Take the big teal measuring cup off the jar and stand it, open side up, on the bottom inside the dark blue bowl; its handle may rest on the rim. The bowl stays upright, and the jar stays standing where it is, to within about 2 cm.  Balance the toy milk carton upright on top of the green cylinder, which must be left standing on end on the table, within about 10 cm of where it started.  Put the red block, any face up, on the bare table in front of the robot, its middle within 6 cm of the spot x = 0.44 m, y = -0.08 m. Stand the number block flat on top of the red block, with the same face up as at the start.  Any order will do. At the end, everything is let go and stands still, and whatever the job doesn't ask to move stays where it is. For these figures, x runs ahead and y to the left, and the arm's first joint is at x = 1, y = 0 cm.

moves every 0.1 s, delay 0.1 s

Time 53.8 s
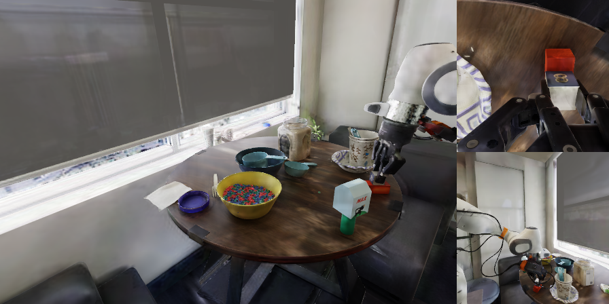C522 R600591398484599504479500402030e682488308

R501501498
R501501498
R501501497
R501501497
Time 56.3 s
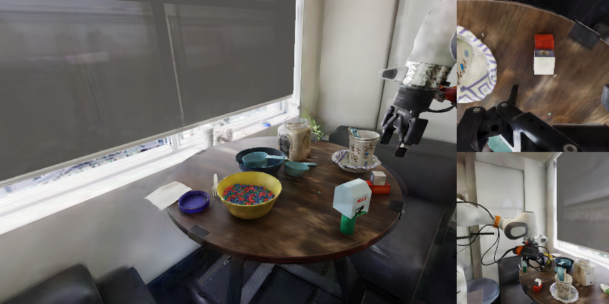C522 R602569394480598504480500402087e691492300

R503501500500501497500
R502501501500501497500
R502500501500501497500
R502500502
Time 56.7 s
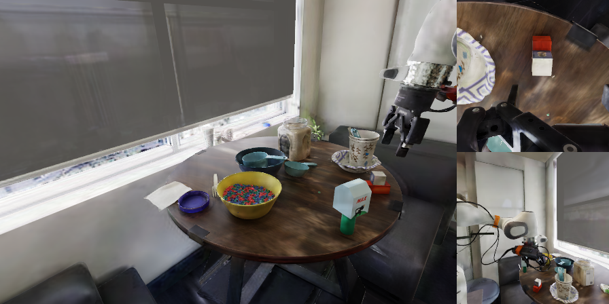C522 R602569394481598503480499402088e692492300

R502499503
R501499504
R501499503
R501500502
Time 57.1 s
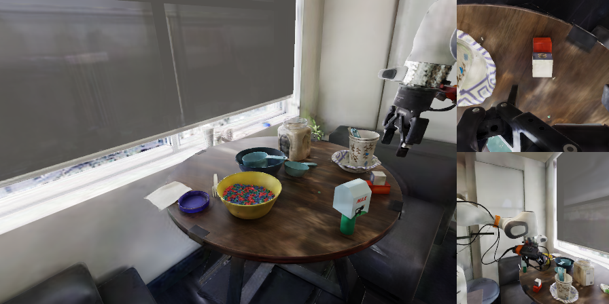C522 R602569394483598503479499402088e691492300

hold
hold
hold
hold
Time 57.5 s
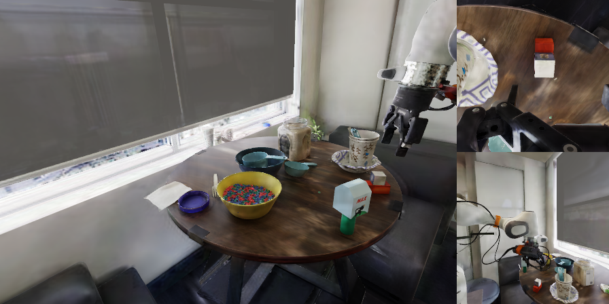C522 R603569395483599503479500402088e691491300

hold
hold
hold
hold
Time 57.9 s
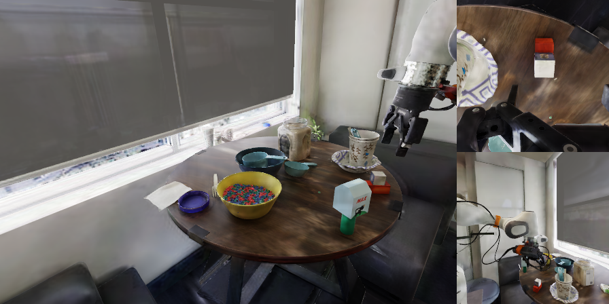C522 R603569395483599503479500402088e691491300

hold
hold
hold
hold
